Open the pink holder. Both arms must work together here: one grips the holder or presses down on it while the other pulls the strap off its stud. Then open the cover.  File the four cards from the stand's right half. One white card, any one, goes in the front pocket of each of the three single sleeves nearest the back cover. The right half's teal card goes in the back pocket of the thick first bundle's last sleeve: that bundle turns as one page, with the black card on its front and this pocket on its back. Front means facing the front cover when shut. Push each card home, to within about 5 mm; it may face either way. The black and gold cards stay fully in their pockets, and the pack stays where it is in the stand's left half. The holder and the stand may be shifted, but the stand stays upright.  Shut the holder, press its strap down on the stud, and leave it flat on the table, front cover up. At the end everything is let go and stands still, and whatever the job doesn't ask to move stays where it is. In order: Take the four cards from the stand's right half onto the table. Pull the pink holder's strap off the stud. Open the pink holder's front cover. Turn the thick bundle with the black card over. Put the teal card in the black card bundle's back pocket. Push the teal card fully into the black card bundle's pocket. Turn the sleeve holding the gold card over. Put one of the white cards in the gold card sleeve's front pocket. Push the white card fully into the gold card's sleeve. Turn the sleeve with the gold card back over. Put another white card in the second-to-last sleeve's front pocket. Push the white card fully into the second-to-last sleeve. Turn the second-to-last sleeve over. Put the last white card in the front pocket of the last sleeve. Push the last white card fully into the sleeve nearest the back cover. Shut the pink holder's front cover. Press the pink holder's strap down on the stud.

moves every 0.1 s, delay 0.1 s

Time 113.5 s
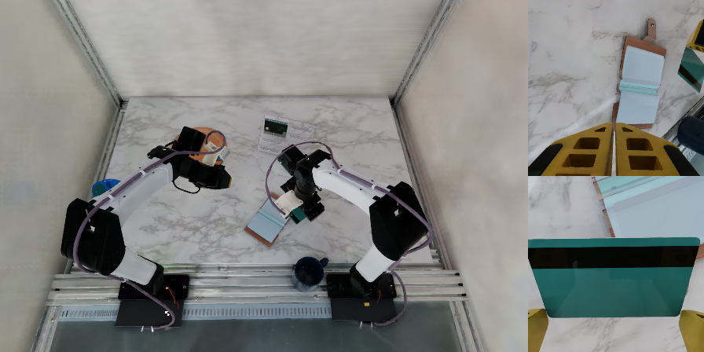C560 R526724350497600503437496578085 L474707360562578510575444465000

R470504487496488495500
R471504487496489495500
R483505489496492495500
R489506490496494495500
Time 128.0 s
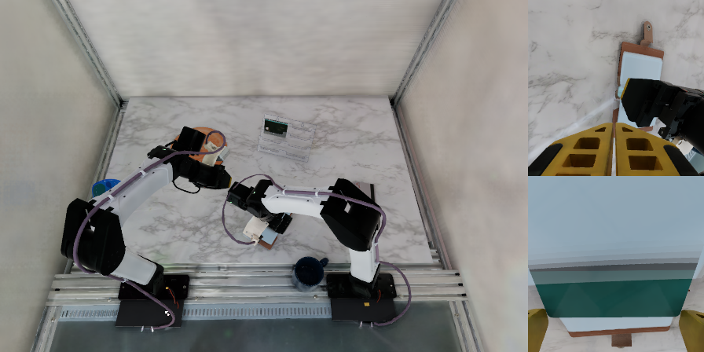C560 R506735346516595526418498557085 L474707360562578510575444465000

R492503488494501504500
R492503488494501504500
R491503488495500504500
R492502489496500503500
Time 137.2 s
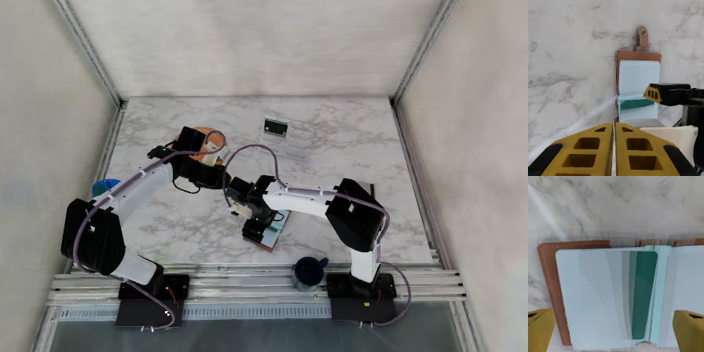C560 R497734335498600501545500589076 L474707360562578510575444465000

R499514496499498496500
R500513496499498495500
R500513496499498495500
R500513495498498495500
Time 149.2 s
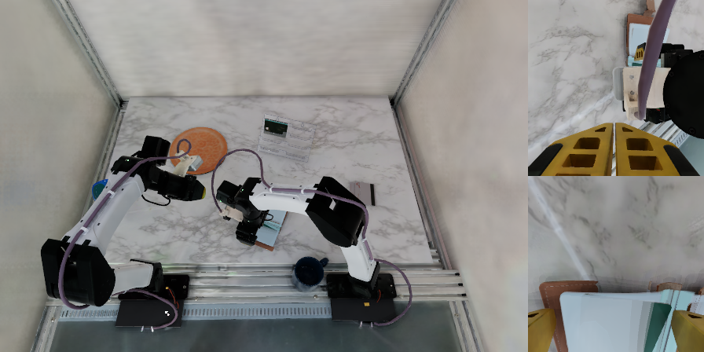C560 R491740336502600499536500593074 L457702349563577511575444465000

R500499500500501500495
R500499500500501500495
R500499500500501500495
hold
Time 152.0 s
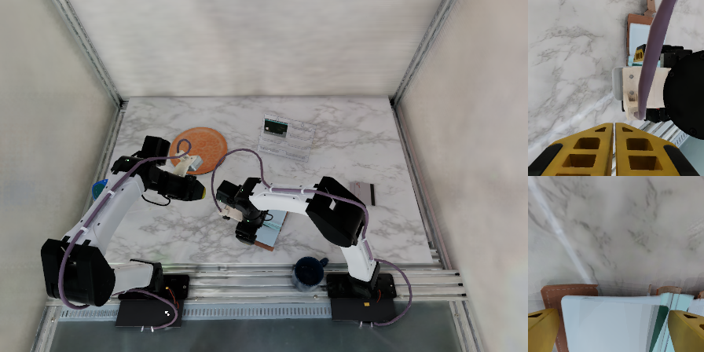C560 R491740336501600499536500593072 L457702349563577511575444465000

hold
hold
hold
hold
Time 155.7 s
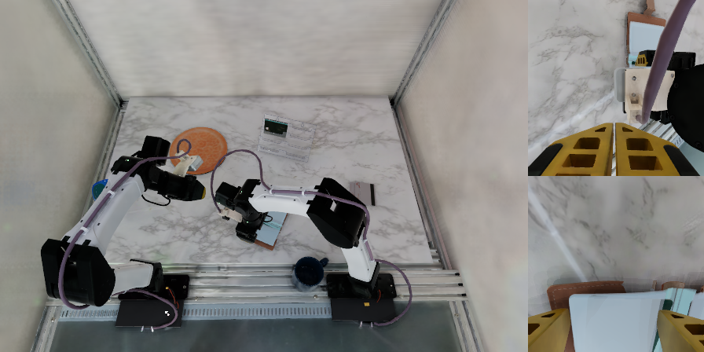C560 R491739336502600503538497593055 L457702349563577511575444465000

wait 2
R500500500500500500495
R500500500500500499495
R501501500500500499495
R501501501500500499495
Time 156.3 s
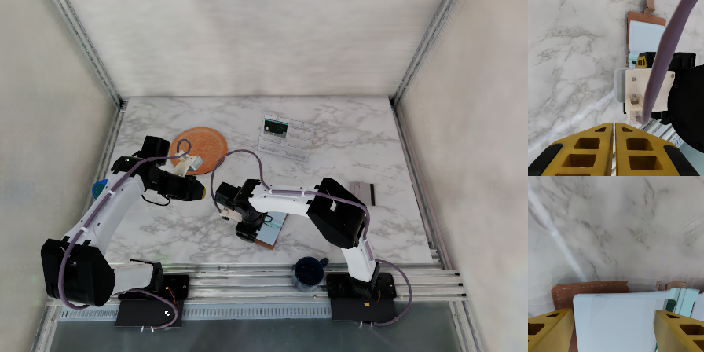C560 R491739336502600503538497593051 L457702349563577511575444465000

hold
hold
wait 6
R501500502500500500506
R501500503500500500506
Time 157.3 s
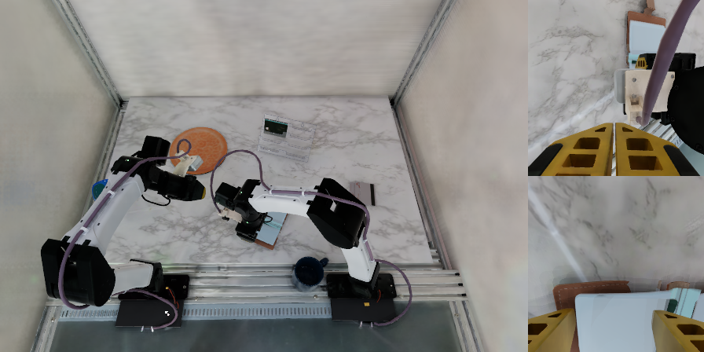C560 R491739336502600503537497593049 L457702349563577511575444465000

R502500503500500500512
R501500504499500500508
R501500504499500501513
R501500505499500501509
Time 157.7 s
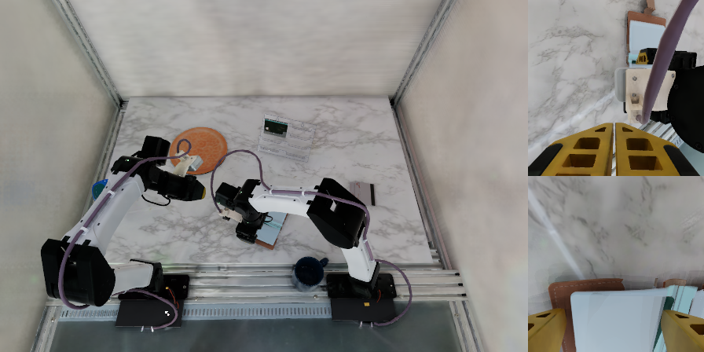C560 R492739336503600503538496593063 L457702349563577511575444465000

R500501504499500501505
R499502503
R498502502
R498502502
R498502502
R498502502
R498502502
R498502502
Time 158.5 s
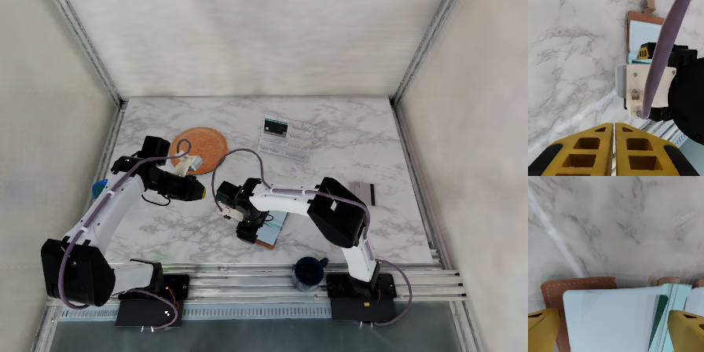C560 R492739337503600503538496592069 L457702349563577511575444465000

R498502501
R497502500
R497502499
R497502499
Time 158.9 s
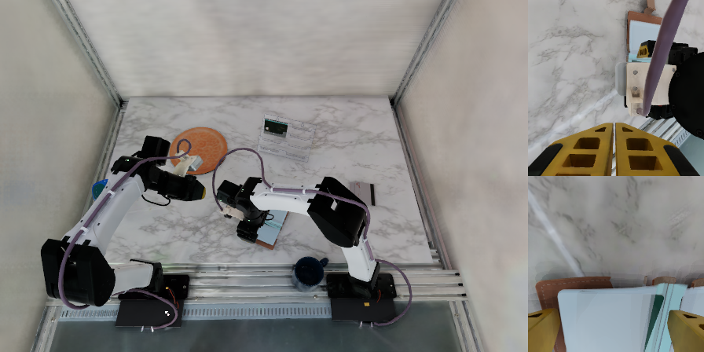C560 R492739338503600503538496592069 L457702349563577511575444465000

R497502500
R497501500
R497501500
R497500500
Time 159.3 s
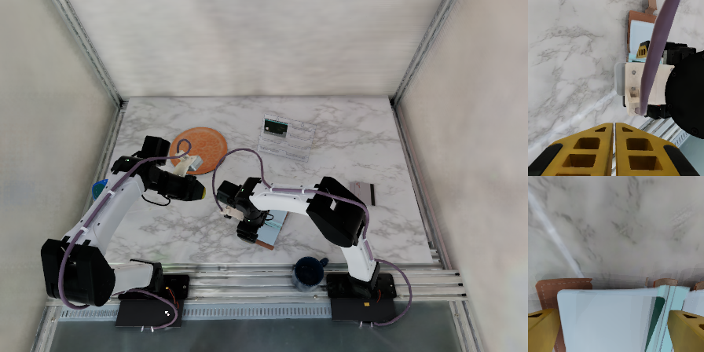C560 R493739338504600503538496593069 L457702349563577511575444465000

R497500500
R497499500
R498499500
R498500501
hold
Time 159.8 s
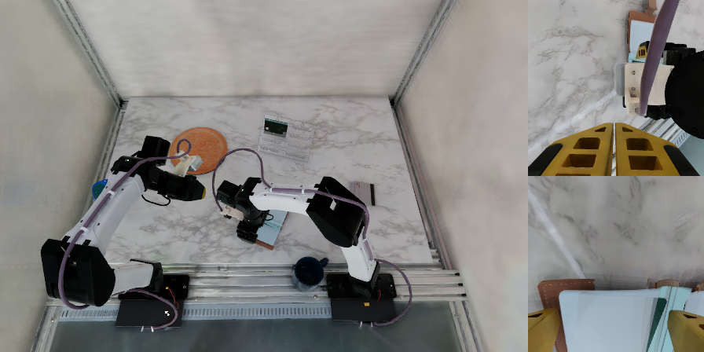C560 R492739337503600502538497593069 L457702349563577511575444465000

hold
hold
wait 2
R500499500500500500495
R500500500500500500495
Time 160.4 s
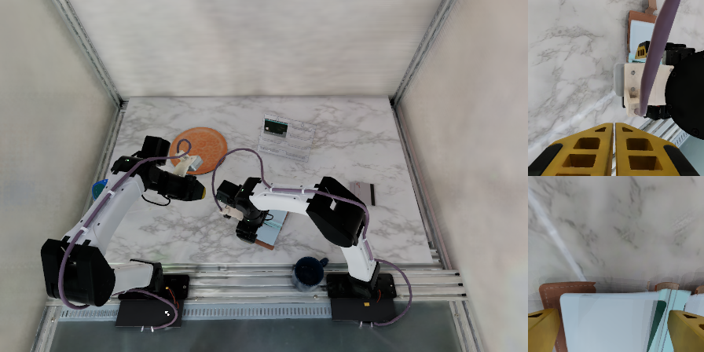C560 R492739338503600503538497593069 L457702349563577511575444465000

hold
hold
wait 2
R501500500500500500495
R501500500500500500495
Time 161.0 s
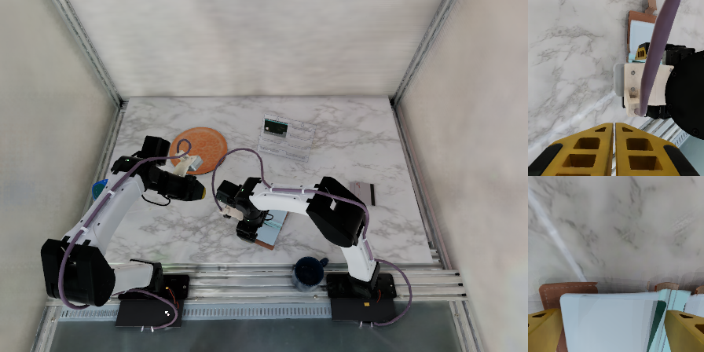C560 R492739337503600502538497593065 L457702349563577511575444465000

R501500500500500500495
R501500500500500500509
hold
hold
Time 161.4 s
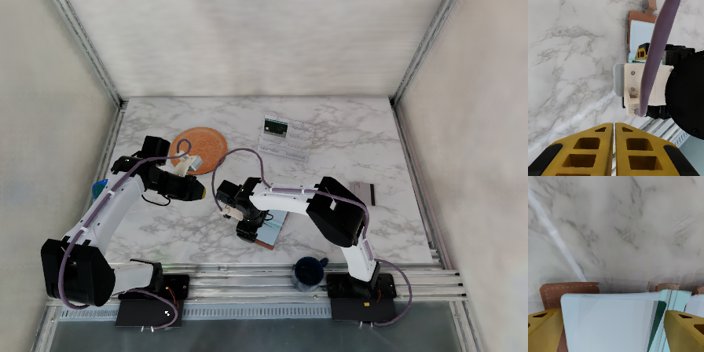C560 R492739337502600502538497593065 L457702349563577511575444465000

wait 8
R501500500500500500507
hold
hold
hold
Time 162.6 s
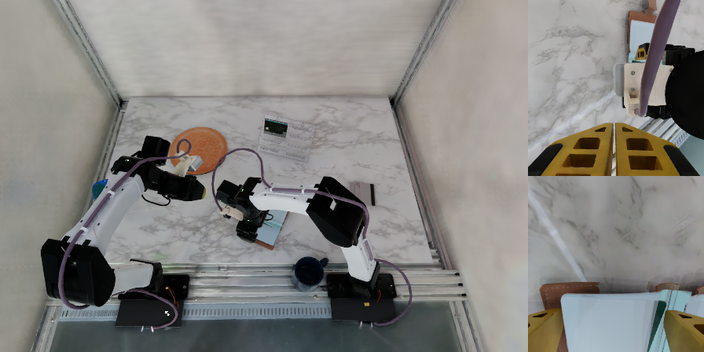C560 R492739337502600502538497593064 L457702349563577511575444465000

hold
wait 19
R500500500500500500514
R500500500500500500505
hold
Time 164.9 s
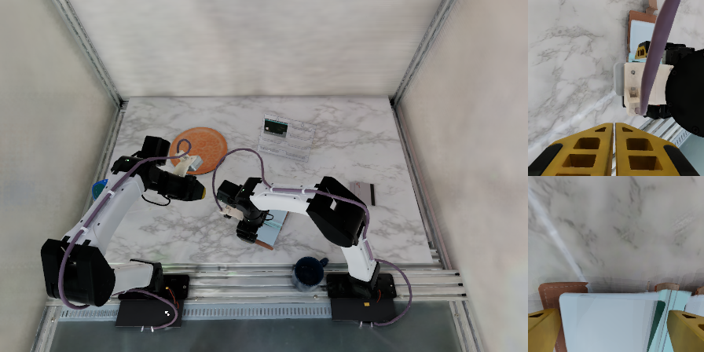C560 R492739338502600502538497592071 L457702349563577511575444465000

hold
hold
hold
hold
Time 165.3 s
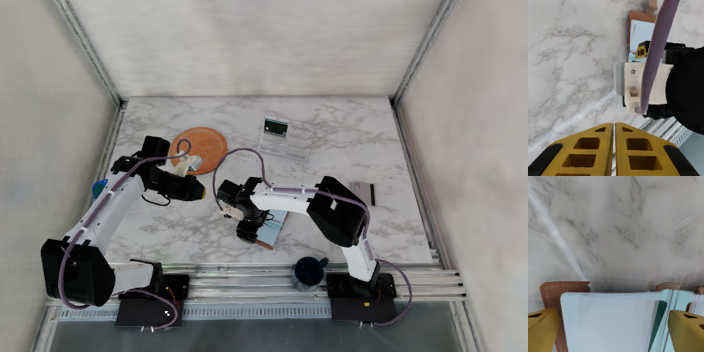C560 R492739337502600502538498592070 L457702349563577511575444465000

R502499499
R504499498
R507499497
R509499496
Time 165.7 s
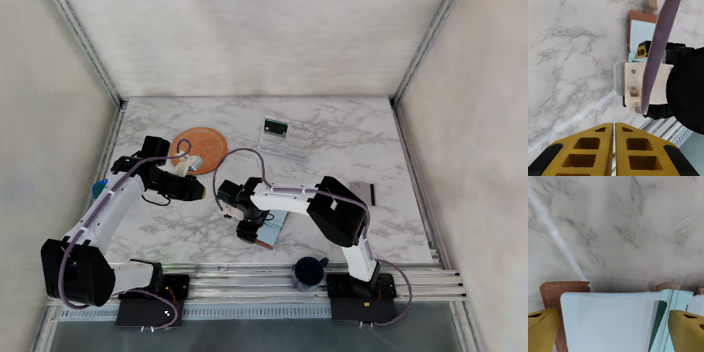C560 R492739337501600502538498592070 L457702349563577511575444465000

R509499496
R507499497
R506499498
R506499498
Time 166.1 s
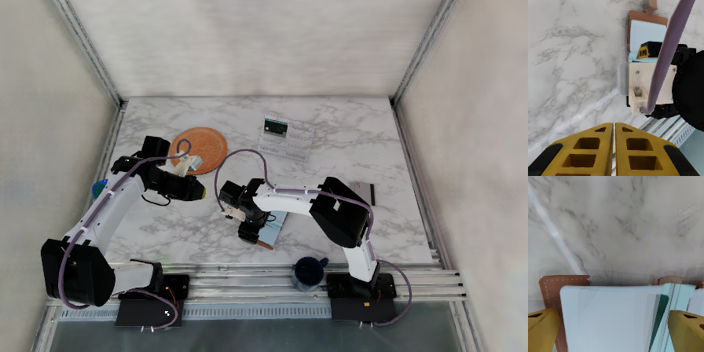C560 R493739337501600502538498592070 L457702349563577511575444465000

R506499498
R505499498
R505499498
R504499499
R504499499
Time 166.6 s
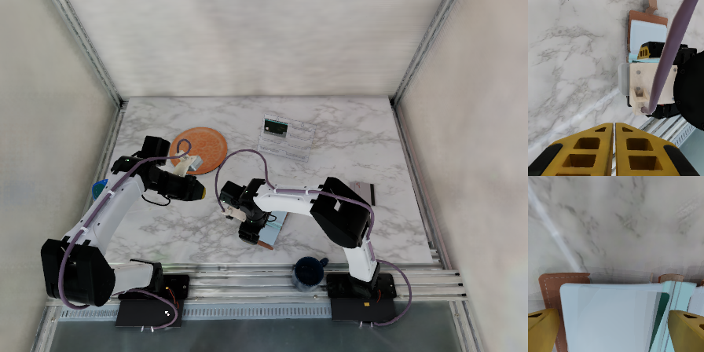C560 R493739337501600502538498593070 L457702349563577511575444465000

R503499499
R503499499
R503499499
R503499499
hold
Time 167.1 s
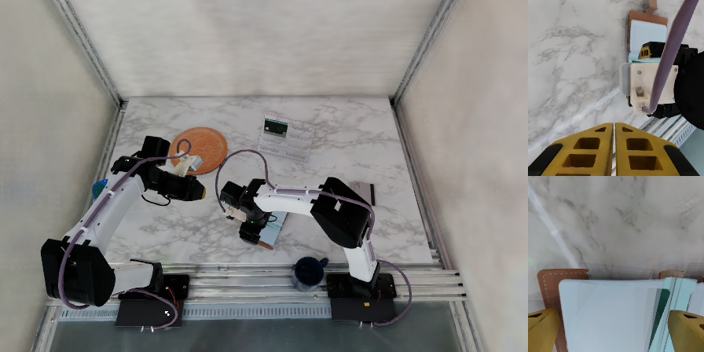C560 R494739336502600502538497593070 L457702349563577511575444465000

hold
hold
R498499501
R498499501
